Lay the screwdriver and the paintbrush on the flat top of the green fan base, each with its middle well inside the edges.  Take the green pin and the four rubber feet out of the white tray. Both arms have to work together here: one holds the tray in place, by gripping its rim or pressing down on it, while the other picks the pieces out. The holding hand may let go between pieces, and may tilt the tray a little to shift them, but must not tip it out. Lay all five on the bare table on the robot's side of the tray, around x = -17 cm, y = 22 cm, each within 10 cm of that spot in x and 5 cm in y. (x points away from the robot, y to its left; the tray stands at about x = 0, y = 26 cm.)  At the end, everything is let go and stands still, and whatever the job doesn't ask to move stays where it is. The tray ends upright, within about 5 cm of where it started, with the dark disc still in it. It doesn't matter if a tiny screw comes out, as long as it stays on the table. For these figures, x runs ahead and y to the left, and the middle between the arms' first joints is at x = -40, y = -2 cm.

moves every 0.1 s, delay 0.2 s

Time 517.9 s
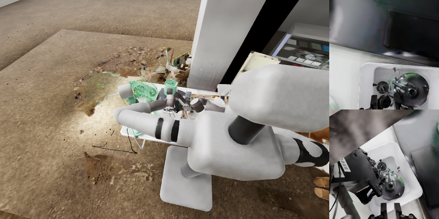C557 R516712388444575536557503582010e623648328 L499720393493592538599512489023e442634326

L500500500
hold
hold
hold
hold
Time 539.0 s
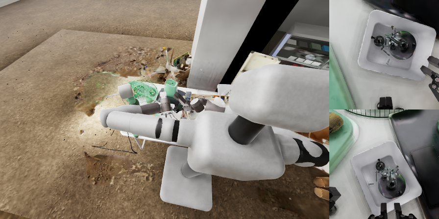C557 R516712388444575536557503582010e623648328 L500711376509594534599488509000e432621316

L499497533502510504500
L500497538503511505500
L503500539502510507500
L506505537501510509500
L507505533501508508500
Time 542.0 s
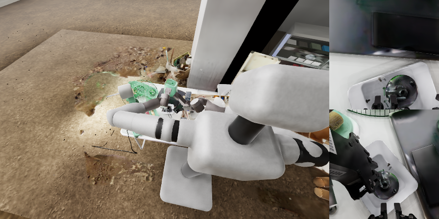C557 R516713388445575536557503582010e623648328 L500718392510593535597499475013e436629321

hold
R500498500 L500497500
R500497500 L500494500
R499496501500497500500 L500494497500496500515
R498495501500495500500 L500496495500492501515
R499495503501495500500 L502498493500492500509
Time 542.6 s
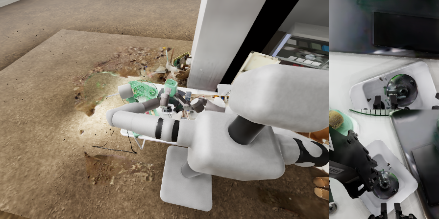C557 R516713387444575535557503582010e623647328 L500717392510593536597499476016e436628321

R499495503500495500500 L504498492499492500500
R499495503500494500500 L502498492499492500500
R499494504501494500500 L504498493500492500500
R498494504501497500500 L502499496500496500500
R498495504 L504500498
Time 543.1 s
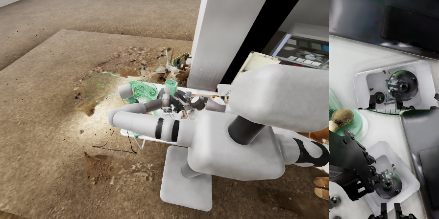C557 R516712387442576528548504587010e623644330 L499716388503593536600500492027e437630321

R497496502
R497496502
R497496502
R498497502
R499498502
hold
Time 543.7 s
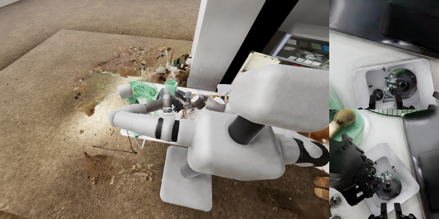C557 R516712387442576528547504588010e623643331 L500716388502593536600500494027e437630321

hold
hold
hold
R500500499 L501500503501498500472
R501500499 L501501506503497500473
L501502508504497500484
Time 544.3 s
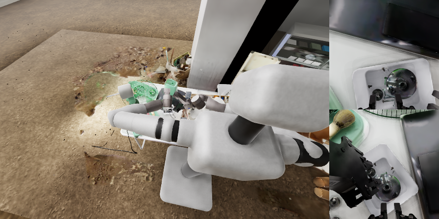C557 R515711388441576528547504588010e623643331 L500715388502593536600500494022e437630321

R502501499500499500500 L500503507504497500500
R501501499 L500503503502498500500
L499503503502498501500
L499503506504497501500
L500504506504496500500
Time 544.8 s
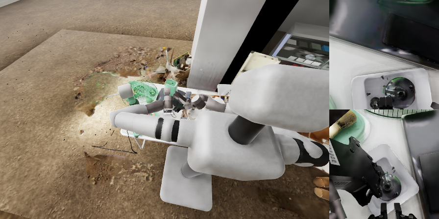C557 R515711387441576528546504589010e623643331 L501716391501591542600500498000e438632321

L500504505503496500500
L500503504502498500500
L500503504502498500500
R501501500 L499503506503498500500
L499504506503498500500
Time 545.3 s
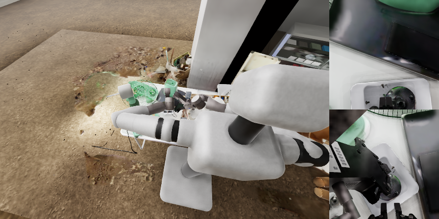C557 R516711387441576528546504589010e624643331 L501717394499588548600500503000e439635322

R500501500 L499503504
R500501499 L499503504501498500500
R500502499 L499503506502498500500
R500502499 L498503506502498501500
R500503499 L498502502
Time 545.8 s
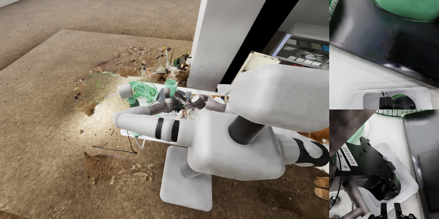C557 R516711387441576528546503589010e624643331 L501718397498586552600500505000e440636322

R500503500
R500504499
R500503499
R500503498
R500504499
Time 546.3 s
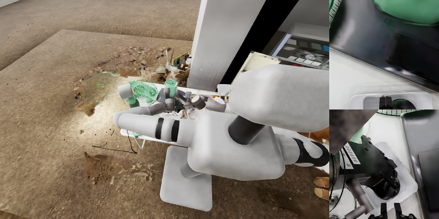C557 R516712388441576528546503589010e624643331 L501718398497585553600500506000e441637322

R500504499
R500504499 Le499496504
R500504498 Le499495504
R501505498
R501506497
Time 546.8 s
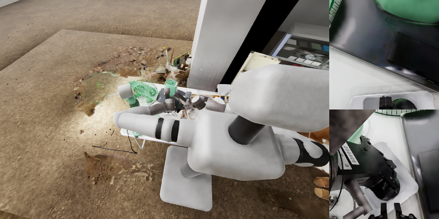C557 R516713388441576528546503589010e623643331 L501718398496585552600500507000e441637323

R500500500500500500500
L500500500
hold
hold
hold
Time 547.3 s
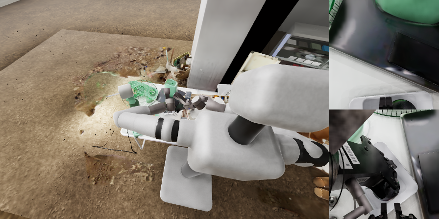C557 R516713388440575528546503589010e623643331 L501718398496585552600500507000e441636323

R500502500
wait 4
L500502499
L499504497
L499505497
L499504498
L500503499
L501503499
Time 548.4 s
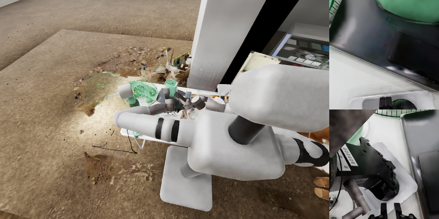C557 R516713388440575528546503589010e623643331 L500719398496585553600500507000e441636323

L501504498
L501504498
L501504499
L501504499
L501503499
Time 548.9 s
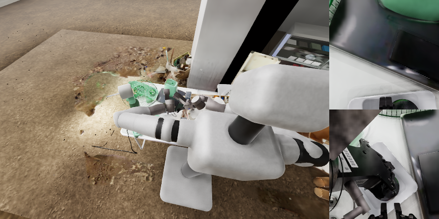C557 R516713388440575528546503589010e623643331 L500720398496585553600500507000e441637323

L501503498
L501504498
L501504498
L500500500
hold
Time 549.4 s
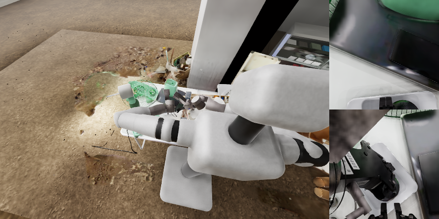C557 R516713388440575528546503589010e623643331 L500721398496585553600500507000e441637323

hold
hold
L501501498
L501501496
L501501495
L501501494
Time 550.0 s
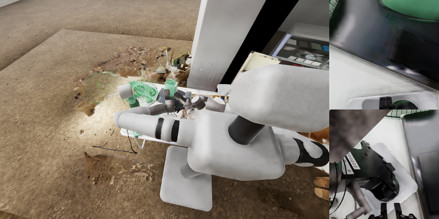C557 R515713388440575528546503589010e623643331 L500721397496585553600500507000e441637323

L501501494
L501501494
L501496496
L500491497
L499493495499499500514
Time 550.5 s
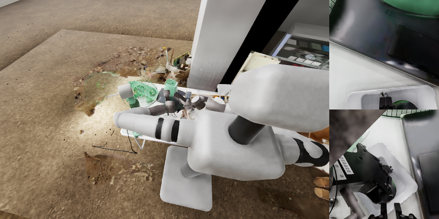C557 R515713388440575528546503589010e623643331 L501721396496585553600500507000e441637322

L498496493499498501509
L499498492499499501507
L500500494
L499500494498499500500
L499500493
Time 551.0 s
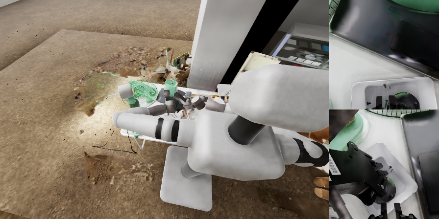C557 R515713388440575528546503589010e623643331 L500719393494586551600501509009e440636322

L499499493498499501500
L498500492
L500499496
hold
hold
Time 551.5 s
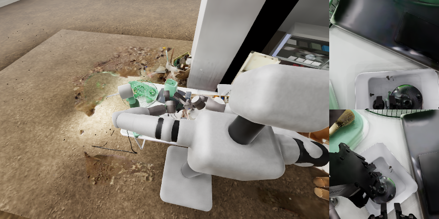C557 R515713388440575528546503589010e623643331 L499719390493587548599503510009e440635321

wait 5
L499501499
L498504499
L499505500
L499505500
L500505501
L500504501
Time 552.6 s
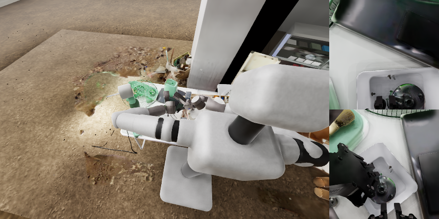C557 R516713388440575528546503589010e623643331 L499720389493587549599503510009e439635321

L500503502
L500502503
L501501504
L501500504
L501499505
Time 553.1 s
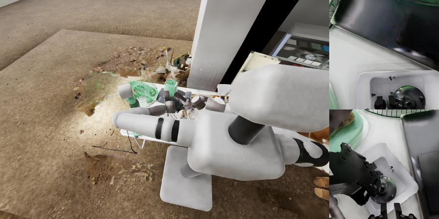C557 R515713388440575528546503589010e623643331 L499720391493587549599503510008e440636321

L501499506
L501500507
L501502507
L502502507
L502501507
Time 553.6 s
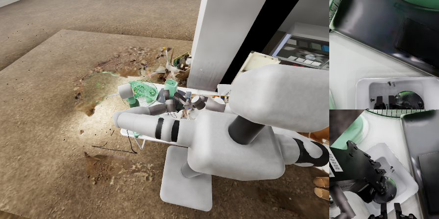C557 R515713388440575528546503589010e623643331 L499720393493587548599503510008e441636322

L503502507
L503502507
L504502505e504499508
L504501504e504499508
L502501502
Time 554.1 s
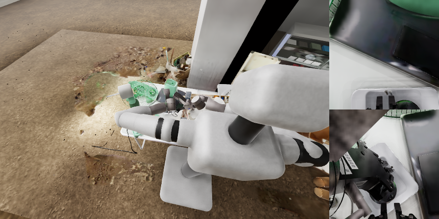C557 R515713388440575528546503589010e623643331 L500720396493587549599503510008e442637324

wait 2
L501502500
L500502500
L500502499
L500500500
hold
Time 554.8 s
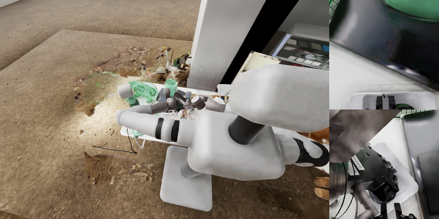C557 R515713388440575528546503589010e623643331 L501720397493587549599503510008e443637325

hold
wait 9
L500495499500500500492
L500489499500500500492
L500490495
L499494493501501499500
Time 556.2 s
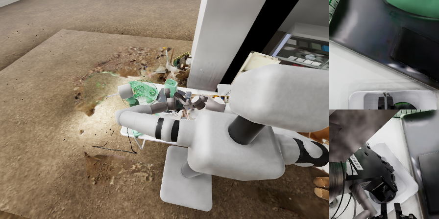C557 R515713388440575528546503589010e623643331 L500720396492588548599503510001e442637325

L498499491
L499499494
L501499495501502500500
L500499494
L499500492
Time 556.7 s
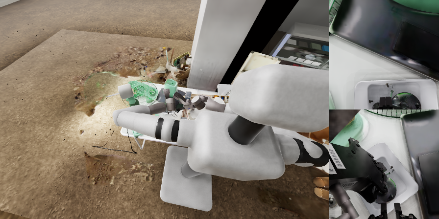C557 R515713388440575528546503589010e623643331 L499718393493587548600503509000e440634324

L500499493
L500499494500501500500
L500499497
hold
hold
